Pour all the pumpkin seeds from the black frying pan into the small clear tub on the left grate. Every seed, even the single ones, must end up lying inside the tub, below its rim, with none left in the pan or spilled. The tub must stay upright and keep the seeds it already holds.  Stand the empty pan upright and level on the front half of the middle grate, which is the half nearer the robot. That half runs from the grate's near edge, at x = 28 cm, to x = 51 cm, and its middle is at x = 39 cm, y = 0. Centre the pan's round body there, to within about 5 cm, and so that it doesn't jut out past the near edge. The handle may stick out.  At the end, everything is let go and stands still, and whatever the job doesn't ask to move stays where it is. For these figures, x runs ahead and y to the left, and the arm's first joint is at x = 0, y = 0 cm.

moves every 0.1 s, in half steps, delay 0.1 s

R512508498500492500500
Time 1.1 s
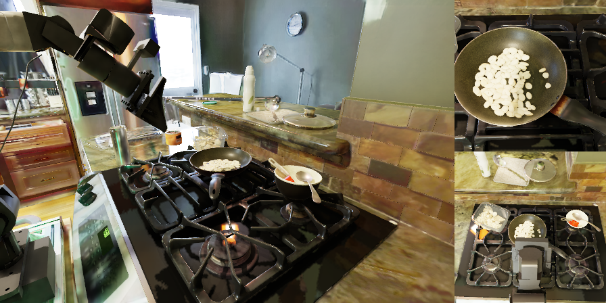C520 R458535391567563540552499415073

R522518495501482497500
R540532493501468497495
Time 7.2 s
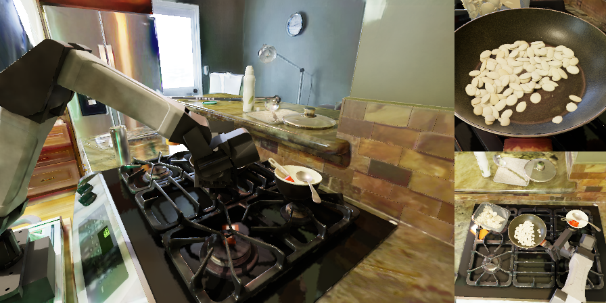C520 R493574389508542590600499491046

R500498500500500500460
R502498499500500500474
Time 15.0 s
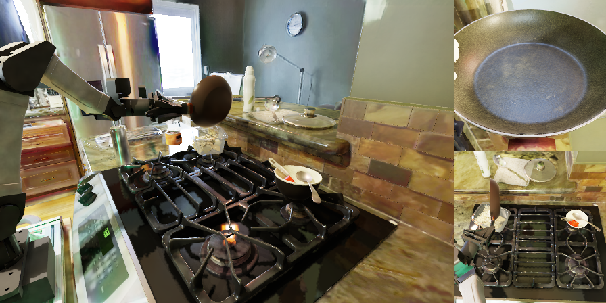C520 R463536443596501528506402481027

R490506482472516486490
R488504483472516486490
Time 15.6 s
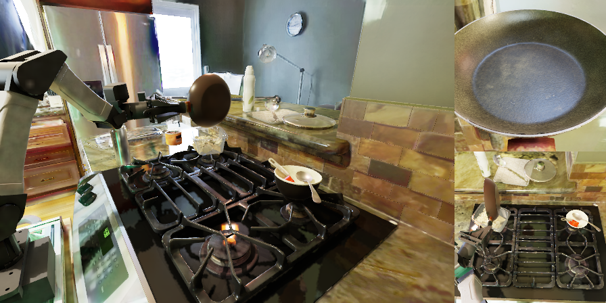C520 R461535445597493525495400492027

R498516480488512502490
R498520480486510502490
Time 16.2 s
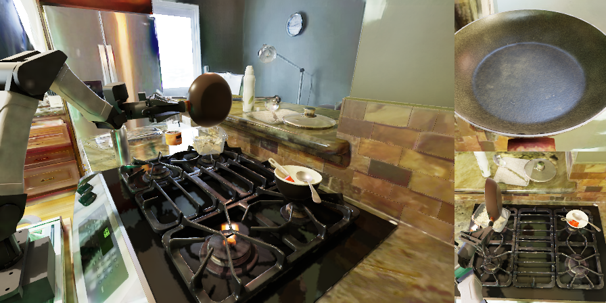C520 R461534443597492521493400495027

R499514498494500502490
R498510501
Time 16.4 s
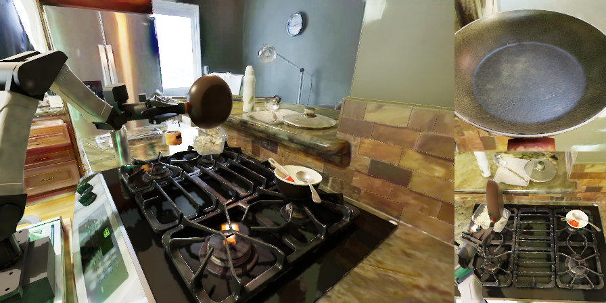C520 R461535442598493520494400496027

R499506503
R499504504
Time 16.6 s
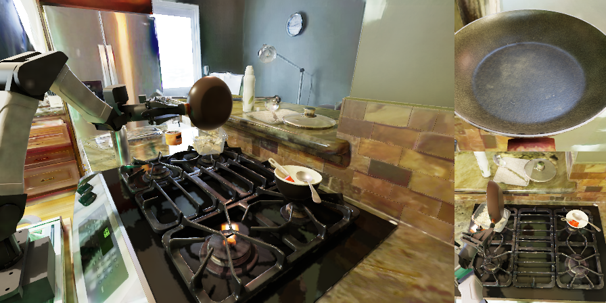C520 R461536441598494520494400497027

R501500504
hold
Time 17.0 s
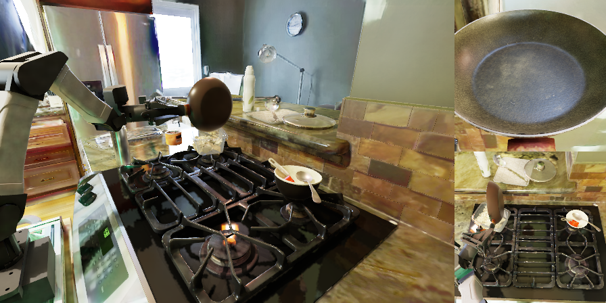C520 R460536442598494520494400498026

hold
hold
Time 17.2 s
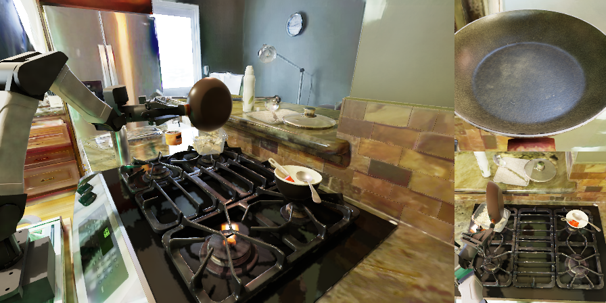C520 R460536442598494521494400498026

hold
hold
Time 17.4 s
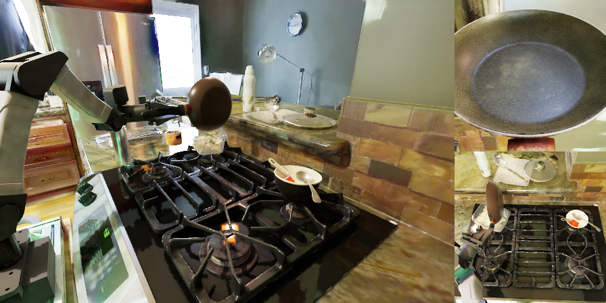C520 R461536442598494521494400498026

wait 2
R498494492509500508490
R496488487518500515490
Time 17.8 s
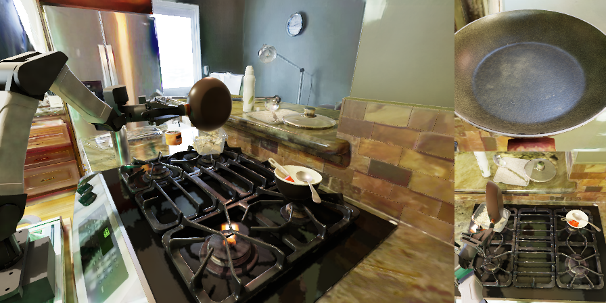C520 R461537442598494521495400498026

R492482475529500526490
R490464461540502531490
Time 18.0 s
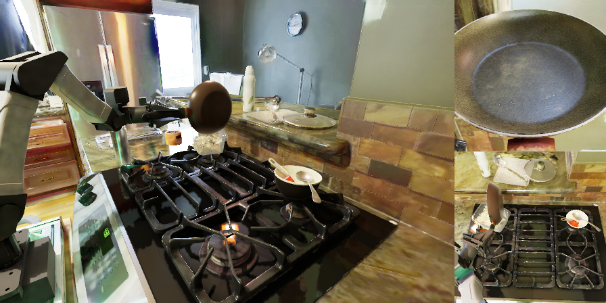C520 R460540442598499522499400498026

R485454446552502532490
R480458437557504532490
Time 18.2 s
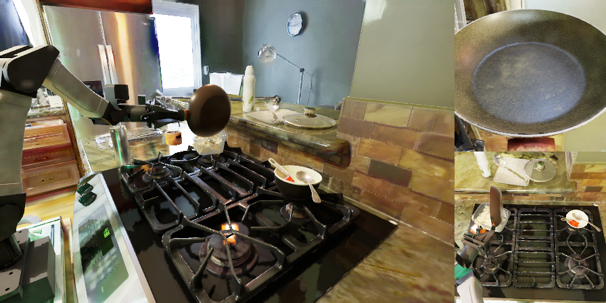C520 R459540440597506523508401492026

R476474424557506534490
R472496412553508535490
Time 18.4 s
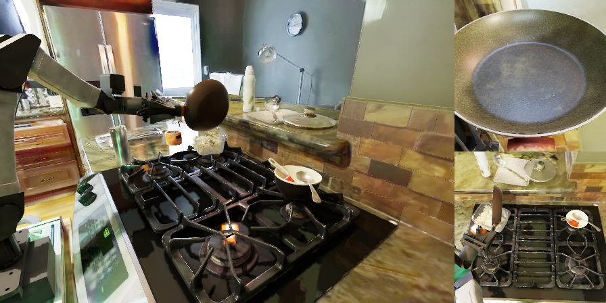C520 R458536437596510525515404478026

R472516400547508535490
R472524393545510534490
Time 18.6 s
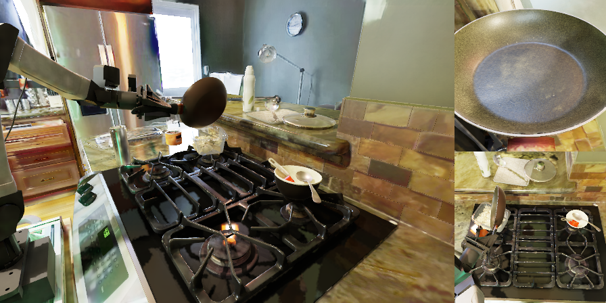C520 R455535432595515527524409466026

R481516414534510527490
R480510418537510524490
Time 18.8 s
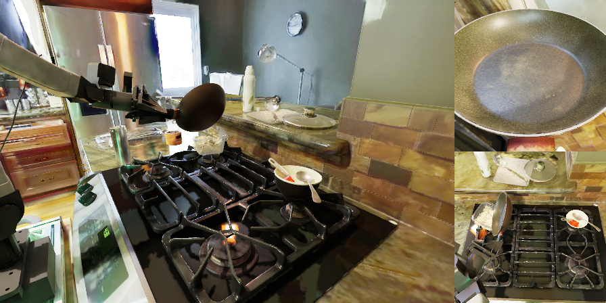C520 R453537425594521527531415458026

R477506417541510524490
R481504426536510520490
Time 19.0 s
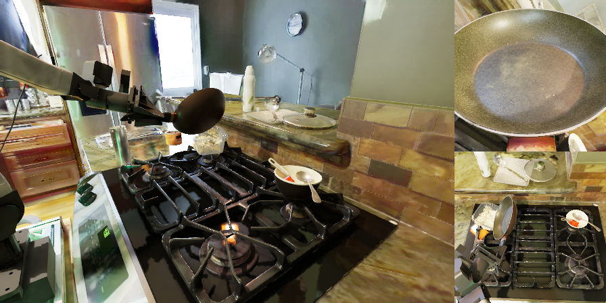C520 R452539420592525529537420452026

R481504420536510522490
R479506423543510524490
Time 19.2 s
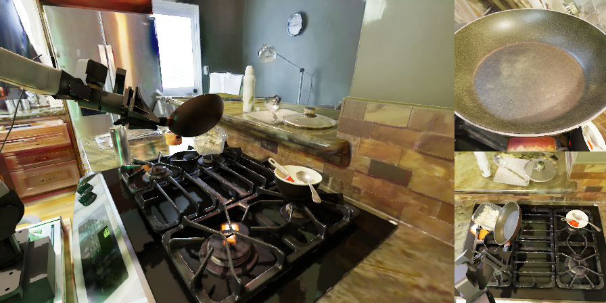C520 R450540414591529530541427446026

R474522412547510527490
R473528408547510529490
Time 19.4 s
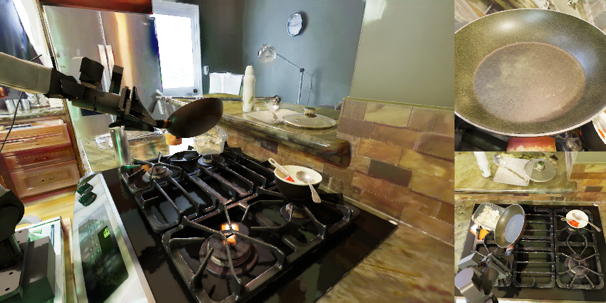C520 R448541409589532532546436439026

R474534414549510528490
R473540423549508528490
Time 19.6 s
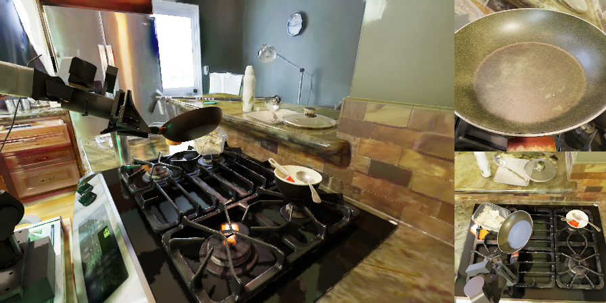C520 R446544401587536534549446431026

R479528448538506521490
R480532456536504520490
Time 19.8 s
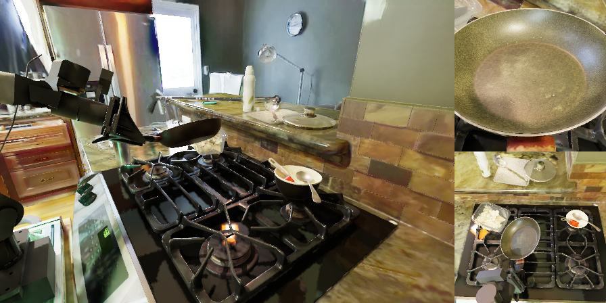C520 R444548394585539536551458425026

R482534457540504521490
R485532459537504517490
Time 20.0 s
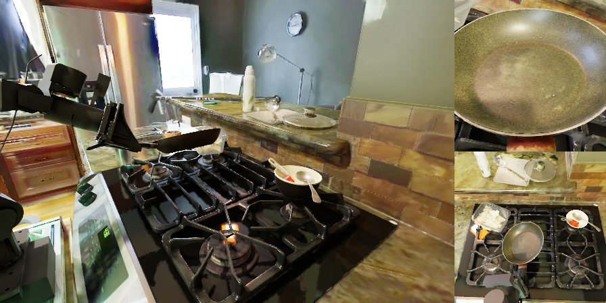C520 R442551391582542538553466422026

R484536457537504516490
R484540463538502515490
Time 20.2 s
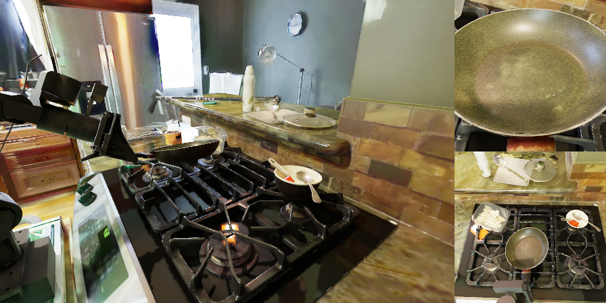C520 R441556386581544539553476419026

R483542468538500513490
R488542476532500509490
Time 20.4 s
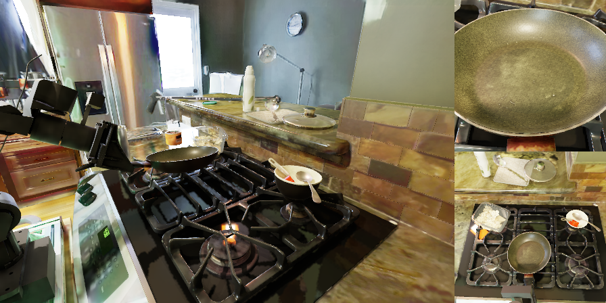C520 R439561381579545542553485416026

R491534492527496504490
R496526501521496501490
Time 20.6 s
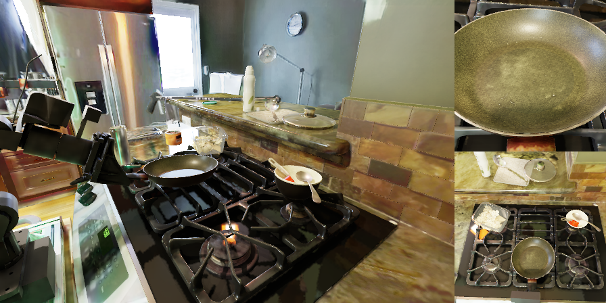C520 R438567377578547542551492415026

R503512503520496496490
R508498506518498492490
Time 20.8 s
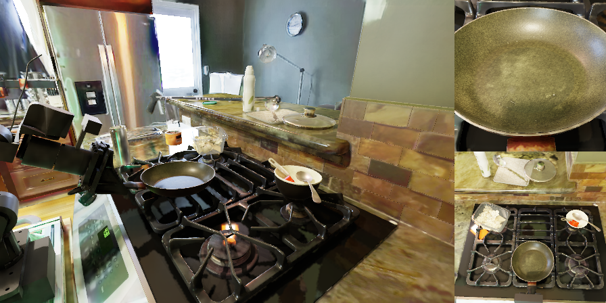C520 R436571377575548545552497415026

R508502506514498491490
R508502506510500491490
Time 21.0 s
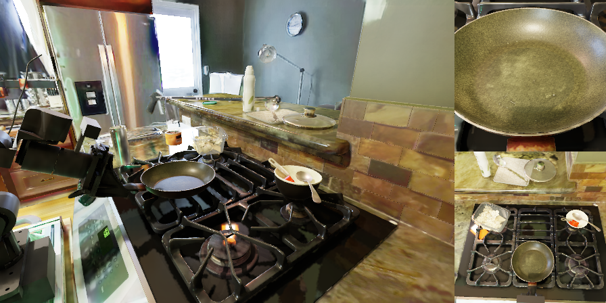C520 R436572376575546546553500415026

R508506506506500492490
R507508502504500494490
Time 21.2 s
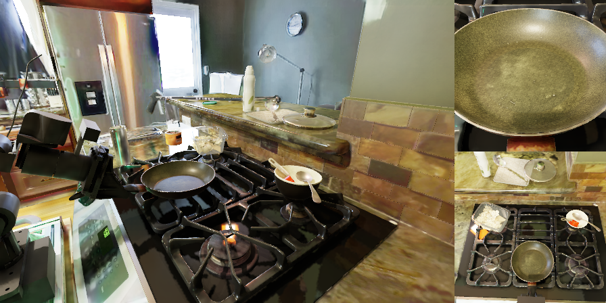C520 R436573377576545548553500415026

R506510500504502494490
R504514499
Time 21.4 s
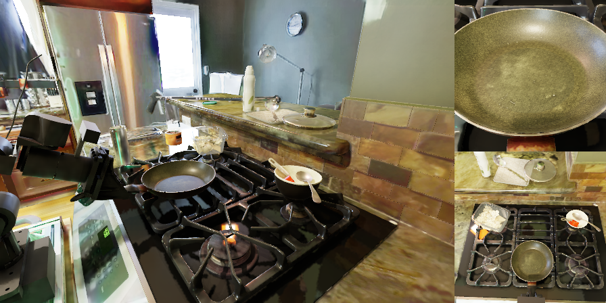C520 R437573377576544548553501415026

R504514499
R503510497
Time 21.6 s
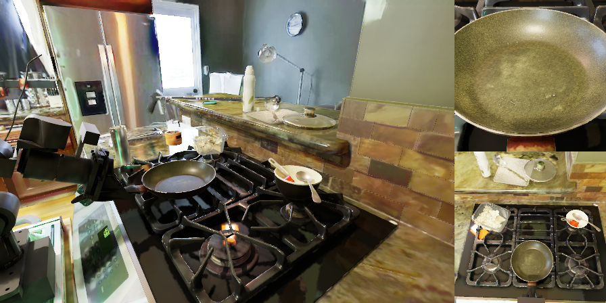C520 R437574377576543549553501415026

R503508497
R503506497
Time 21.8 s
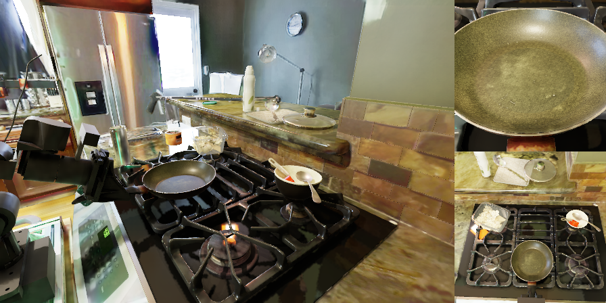C520 R437575377577542549553501415026

R503506497
R501506497
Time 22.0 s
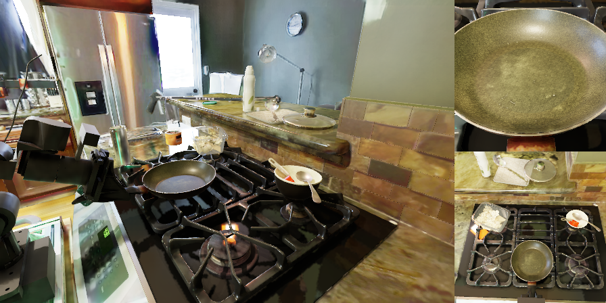C520 R437575377577542549553501415026

R501506497
R501506496
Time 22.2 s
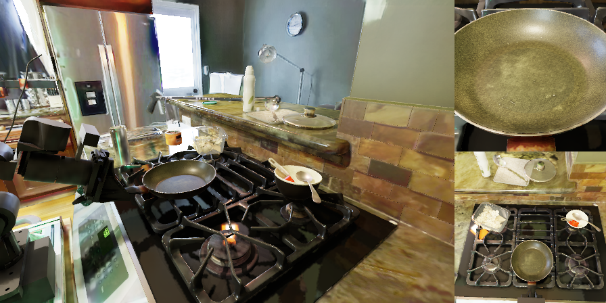C520 R437575377577541549553501415026

R501506496
R501504496
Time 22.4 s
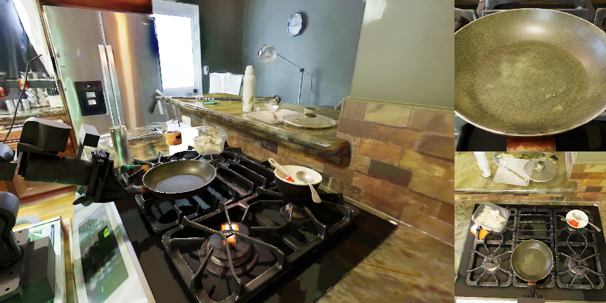C520 R437575378577541549553501415026

R499504496
R499504496
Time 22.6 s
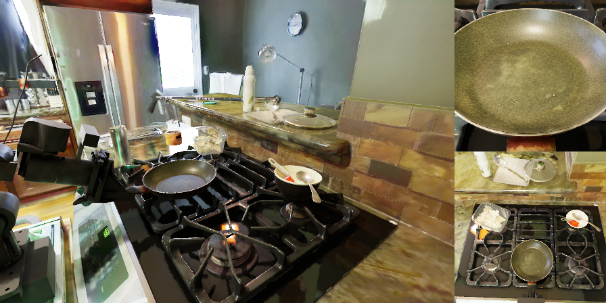C520 R437575377577541549553501415026

R499504496
R499504496
R499504496
R499504496
R499504498
R497504499
R497504499
R497504499499500503519
R497504499499500503519
R497504499499500503518
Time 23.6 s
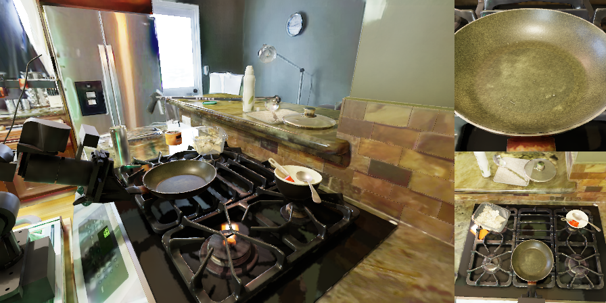C520 R437575377577541549553501415034

R497504499
R497504499
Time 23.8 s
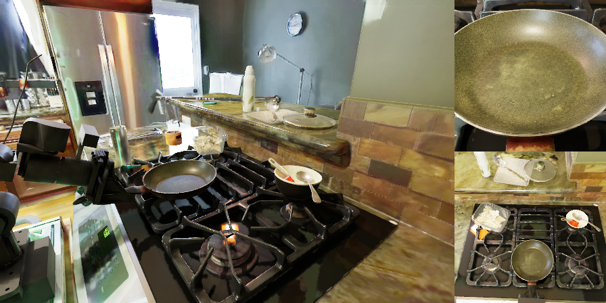C520 R437575377577541549553501415045

R497504499
hold
R493482498496498506507
R490460495492498509507
